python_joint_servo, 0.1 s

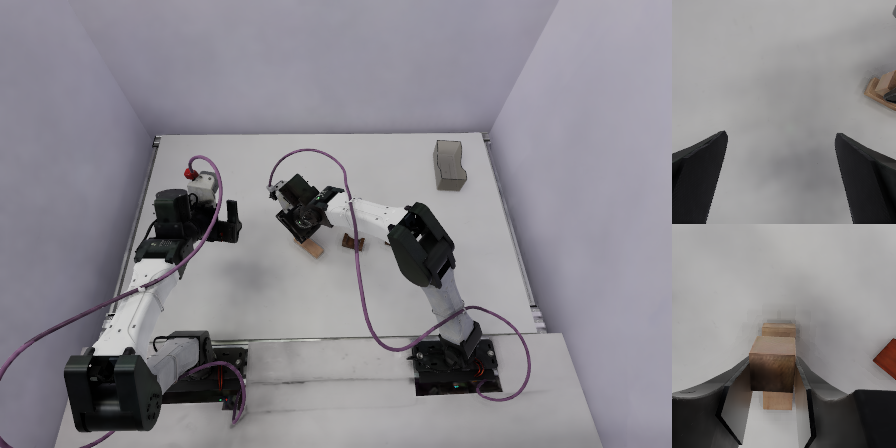R joints 49 125 97 -32 0 1, 336 74 51, 32 37 -87, 74 -67 -1, 30. L joints -1 59 41 -18 13 4, 310 263 168, 78 -25 -57, -25 -96 8, 91. Camera -166 18 952, 51 -4 -86, -4 -100 3
right.servo_j([0.849, 2.188, 1.689, -0.554, 0.000, 0.011])
right.gripper.move(0.030)
left.servo_j([-0.023, 1.037, 0.720, -0.310, 0.234, 0.063])
left.gripper.move(0.091)

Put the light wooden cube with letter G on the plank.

right.servo_j([0.847, 2.192, 1.656, -0.554, -0.005, 0.011])
right.gripper.move(0.016)
